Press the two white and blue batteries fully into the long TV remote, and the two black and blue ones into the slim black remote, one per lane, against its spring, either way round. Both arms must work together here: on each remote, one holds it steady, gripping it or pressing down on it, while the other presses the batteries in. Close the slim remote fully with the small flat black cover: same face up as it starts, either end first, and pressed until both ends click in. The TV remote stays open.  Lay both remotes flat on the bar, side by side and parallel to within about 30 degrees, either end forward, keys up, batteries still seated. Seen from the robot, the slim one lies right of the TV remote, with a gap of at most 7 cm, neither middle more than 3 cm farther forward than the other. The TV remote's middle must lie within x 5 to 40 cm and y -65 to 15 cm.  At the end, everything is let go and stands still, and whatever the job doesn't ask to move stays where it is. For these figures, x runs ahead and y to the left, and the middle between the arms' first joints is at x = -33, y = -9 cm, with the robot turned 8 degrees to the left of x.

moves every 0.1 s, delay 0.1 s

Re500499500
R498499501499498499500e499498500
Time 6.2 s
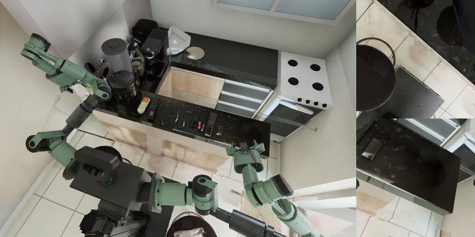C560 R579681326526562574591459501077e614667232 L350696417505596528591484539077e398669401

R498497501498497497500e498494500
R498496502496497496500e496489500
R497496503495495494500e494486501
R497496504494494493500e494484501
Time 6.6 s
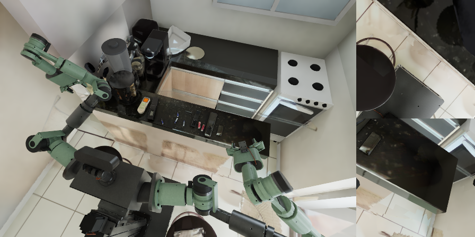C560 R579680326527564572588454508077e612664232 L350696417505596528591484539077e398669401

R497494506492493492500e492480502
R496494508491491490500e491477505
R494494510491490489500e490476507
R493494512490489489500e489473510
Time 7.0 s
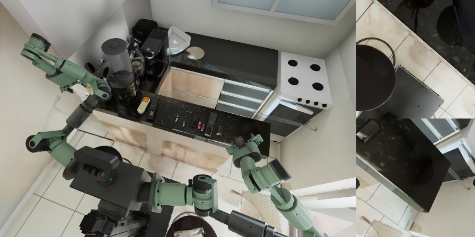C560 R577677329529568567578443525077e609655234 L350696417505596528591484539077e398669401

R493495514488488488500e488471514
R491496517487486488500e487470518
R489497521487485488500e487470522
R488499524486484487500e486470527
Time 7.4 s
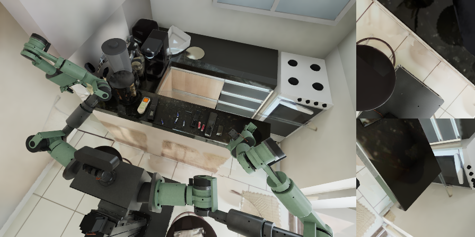C560 R574675336529574561557436551077e603642241 L350696417505596528591484539077e398669401

R486502526485482487500e486471531
R484506529485481488500e486474535
R483509531485480489500e486476539
R482513533484479489500e486479544
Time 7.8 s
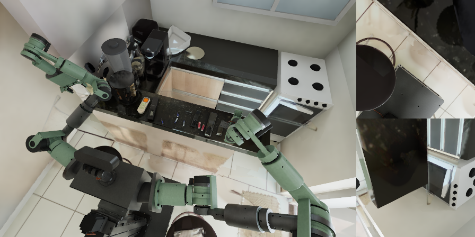C560 R567676348529581552525442577077e597630255 L350696417505596528591484539077e398669401

R480517534484478490500e486483548
R478522534484477492500e487488550
R477527534484477493500e488493553
R477530534484476494500e488497555
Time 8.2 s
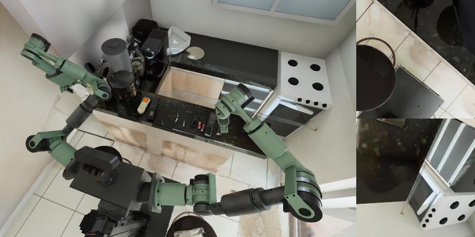C560 R558684362526588541486462591077e591624275 L350696417505596528591484539077e398669401

R476534533484476495500e489502554
R475537530485477497500e489507554
R475539527486477499500e491512551
R475541525487478500500e492516549
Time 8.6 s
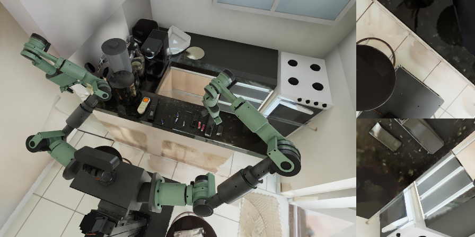C560 R548699376519594528449486585077e586625299 L350696417505596528591484539077e398669401

R476542522488479500500e492519547
R476542519489480501500e493522544
R477541516489482503500e494524540
R479540512490483503500e494524535
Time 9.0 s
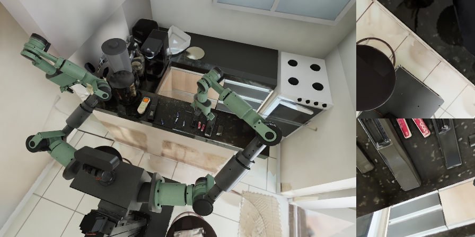C560 R537717385512598515423499564077e582634318 L350696417505596528591484539077e398669401

R480537509492485503500e495524531
R482534507493487504500e496523526
R484530506494489504500e496521522
R486524504495491503500e497519518
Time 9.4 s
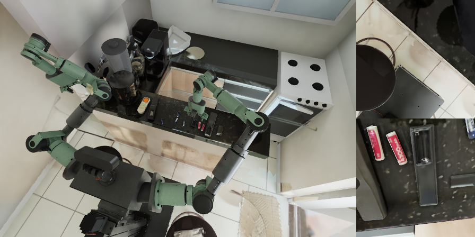C560 R529732388505600505410502544077e580644331 L350696417505596528591484539077e398669401

R489519503496493503500e497515514
R493514502497495503500e498510509
R496507501498498501500e499506505
R498501501e499502502
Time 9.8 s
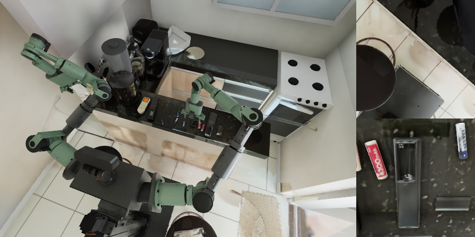C560 R525740389501600500406501535077e579650336 L350696417505596528591484539077e398669401

hold
hold
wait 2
R496502506501498501500e497502504
R484509521501492500500e483507517
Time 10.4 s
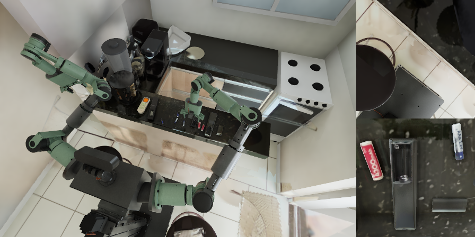C560 R524740390501600499406501534077e577651339 L350696417505596528591484539077e398669401

R469518535500486500500e464514531
R458526541499482500500e453520537
R456530539500482500500e450524535
R460528530500485500500e457523527
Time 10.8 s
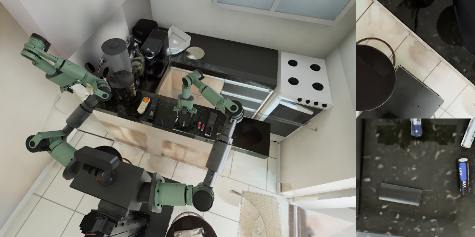C560 R510748405501600500401501512077e564656349 L350696417505596528591484539077e398669401

R473519517499490500500e471516517
R489508506500496500500e489506506
R498502501
hold
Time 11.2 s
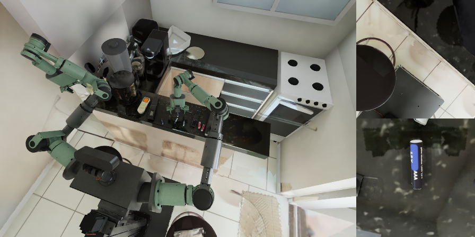C560 R500755411500600500400500499077e552662356 L350696417505596528591484539077e398669401

hold
hold
R500500501500500500460
R500501501500500500460
R499502500500499500460
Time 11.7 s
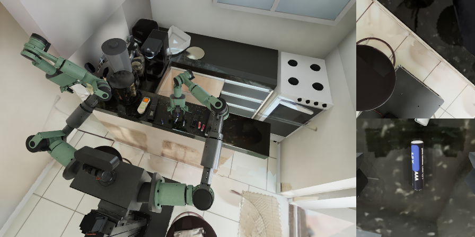C560 R501755411500600500400500499058e553663356 L350696417505596528591484539077e398669401

R499502501500499500477
R500503501
R499503501500499500500
R499502501
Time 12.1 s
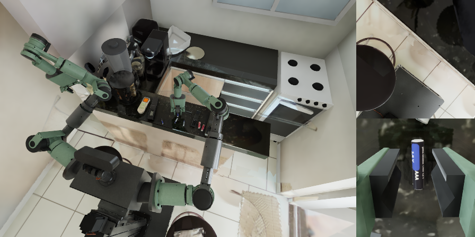C560 R501756411500600500400500499023e553663356 L350696417505596528591484539077e398669401

R499502500500499500500
R500502500
R500502500
R500503500
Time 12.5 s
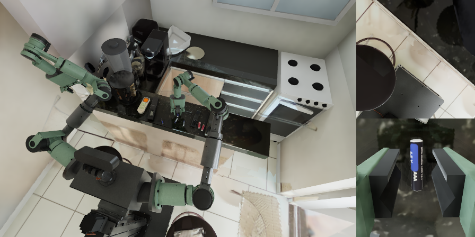C560 R500757411500600500400500497024e552663356 L350696417505596528591484539077e398669401

R500503501
R500502501
R500503500
R500503500
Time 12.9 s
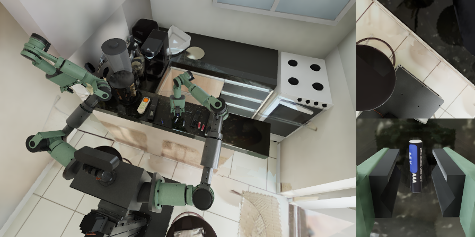C560 R500757411500600500400500497024e552664356 L350696417505596528591484539077e398669401

R500503500
R501503500
R500502500
R500502500
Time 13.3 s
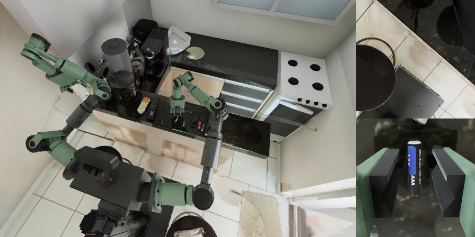C560 R500758411500600500400500497024e553664356 L350696417505596528591484539077e398669401

R500503500
R500503500
R500502500
R500503501
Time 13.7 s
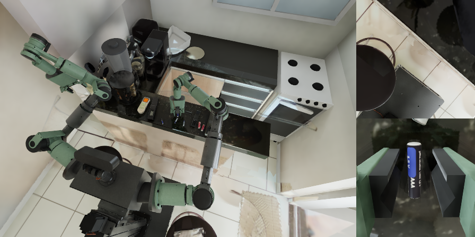C560 R500759411500600500400500497024e553665357 L350696417505596528591484539077e398669401

R500503501
R501503500
R501503500
R500500500
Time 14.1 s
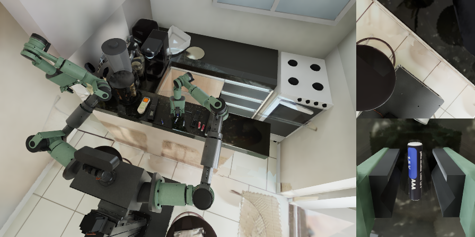C560 R500760411500600500400500497024e553665357 L350696417505596528591484539077e398669401

R500500500
R500500500
R500499500
hold
R500498500
R500496500499499500500
R500497500499499500476
R499499500500500500476
R500500500500500500487
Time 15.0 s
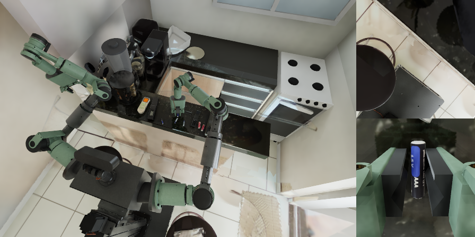C560 R501760412500600499400500497012e553665357 L350696417505596528591484539077e398669401

R500500500500500500492
R499500500500500500492
R500500500500500500492
R499491500
R499482500
R507478498
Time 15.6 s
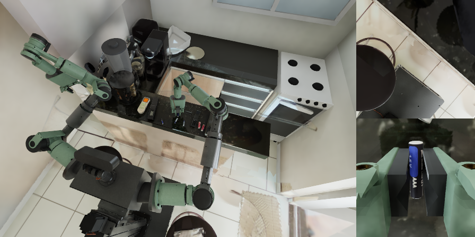C560 R501757412501600499400501497009e553664356 L350696417505596528591484539077e398669401

R516477496
R511481498
R503486500
R500494500
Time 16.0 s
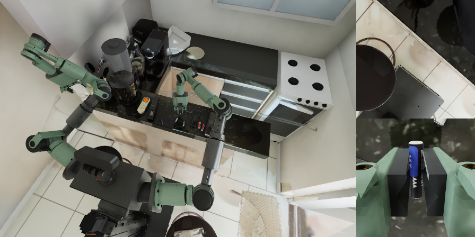C560 R505749411501600499400501497009e555660354 L350696417505596528591484539077e398669401

hold
hold
hold
R519502491496508501492e516502496
R558506470488524503492e546509487
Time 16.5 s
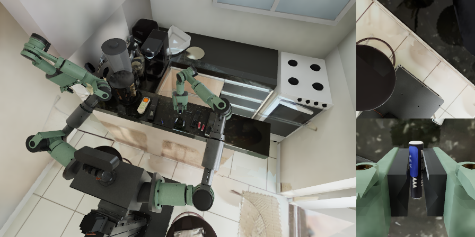C560 R505748410500600498400500499009e557660353 L350696417505596528591484539077e398669401

R583508453482534504492e566514477
R565506458484527503492e552513479
R527502481493511501492e521506490
R504501497
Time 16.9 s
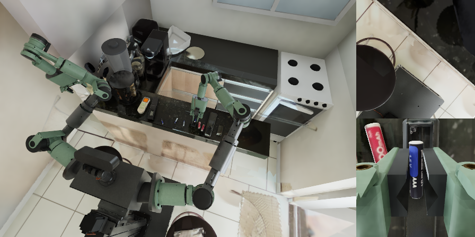C560 R532750395493597479407501536009e576664346 L350696417505596528591484539077e398669401

hold
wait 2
R498503496
R495507492
R494508490
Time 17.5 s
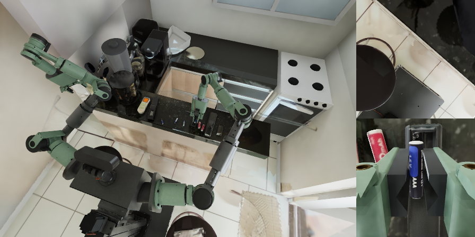C560 R531751393493597478407501537009e577664346 L350696417505596528591484539077e398669401

R496505493
R499505498
R501507501
R502507501
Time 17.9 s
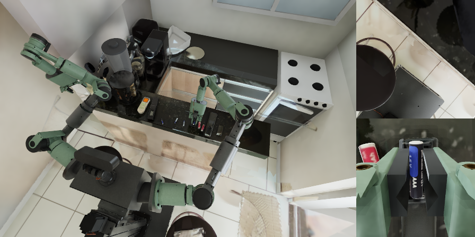C560 R529753391492597479407500536009e578664345 L350696417505596528591484539077e398669401

R501505500
R501503501
R501502503
R501501503500499500491
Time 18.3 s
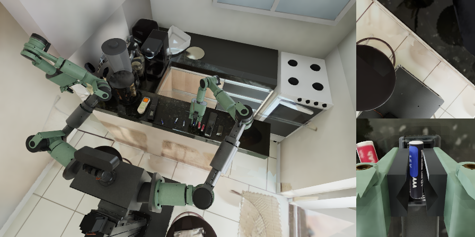C560 R530755392492597479407500537009e578665346 L350696417505596528591484539077e398669401

hold
hold
hold
R500500501500500500514
R500500500500500500506
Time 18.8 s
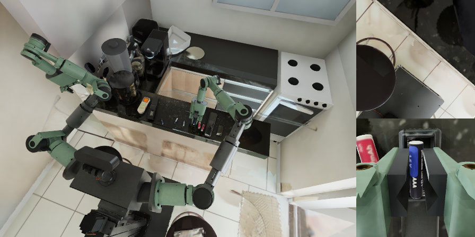C560 R530756392492597479407500536010e578666346 L350696417505596528591484539077e398669401

hold
hold
hold
hold
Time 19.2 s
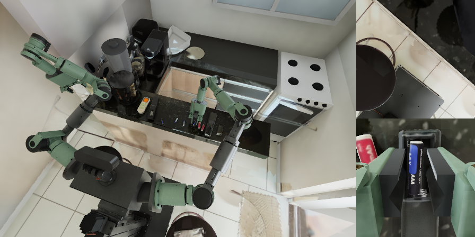C560 R530756392492597479407500536016e578665346 L350696417505596528591484539077e398669401

R499494500
R498488501
R498484500
R499481500
R499483500500500500510
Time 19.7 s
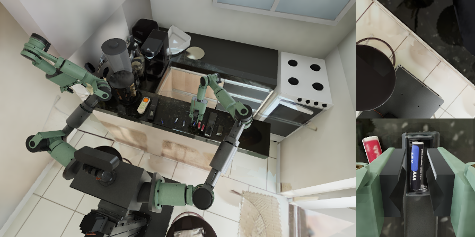C560 R530751392492597479407501536015e577664346 L350696417505596528591484539077e398669401

R499485500500499500510
R500492500500499500508
hold
hold
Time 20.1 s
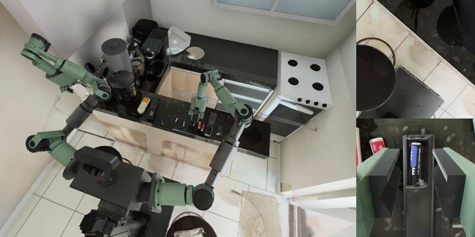C560 R530746393492597479407501536024e576661345 L350696417505596528591484539077e398669401

hold
R488501504502496500500e494499503
R456502513506486500500e472495514
R420504519510474499500e446492523
R395506515512466499500e428491525
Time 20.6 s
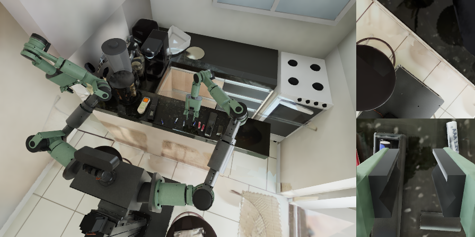C560 R517747396496599483402499521024e567660349 L350696417505596528591484539077e398669401

R389509505512465499500e424492520
R404510495510470499500e433494512
R439507493506481499500e456497505
R476503496502493500500e482499502
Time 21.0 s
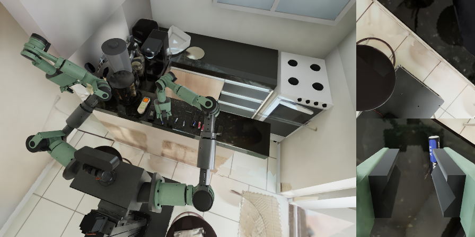C560 R475750397500600498403499474024e540657356 L350696417505596528591484539077e398669401

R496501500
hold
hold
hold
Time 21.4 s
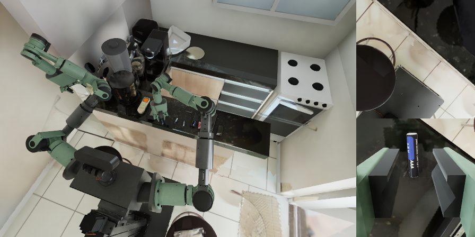C560 R471750396500600499404500471024e536657356 L350696417505596528591484539077e398669401

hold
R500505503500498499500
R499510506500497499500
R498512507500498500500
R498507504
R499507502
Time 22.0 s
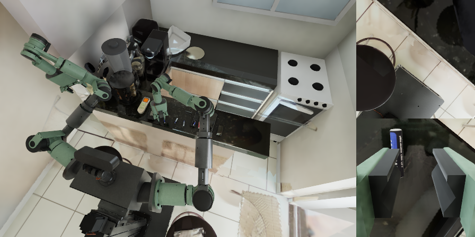C560 R471754398500600499405500468024e535660357 L350696417505596528591484539077e398669401

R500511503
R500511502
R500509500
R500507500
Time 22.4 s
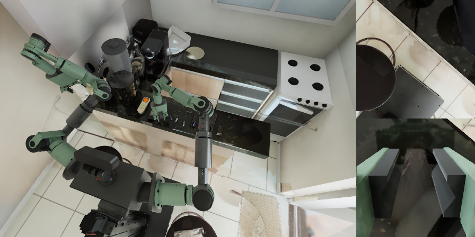C560 R471757399500600500405500468024e534662358 L350696417505596528591484539077e398669401

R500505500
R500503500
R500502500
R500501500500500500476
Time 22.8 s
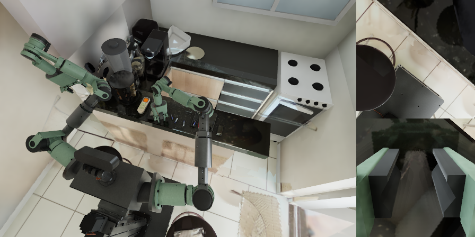C560 R471759399500600500405500468024e535663359 L350696417505596528591484539077e398669401

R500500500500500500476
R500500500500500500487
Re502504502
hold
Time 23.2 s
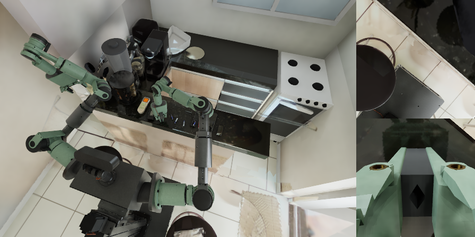C560 R471760399500600500405500468000e535663359 L350696417505596528591484539077e398669401

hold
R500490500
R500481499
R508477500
